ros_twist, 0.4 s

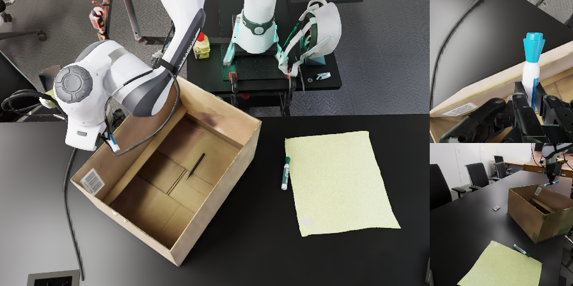R 535 -471 323, -23 -15 -96, -54 84 0, 16. Camera 1000 -174 1149, -46 0 -89, 2 100 -1

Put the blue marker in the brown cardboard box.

twist: {linear: {x: 0.048, y: 0.110, z: -0.082}, angular: {x: 0.04, y: -0.07, z: 0.34}}
gripper: {position: 0.000}
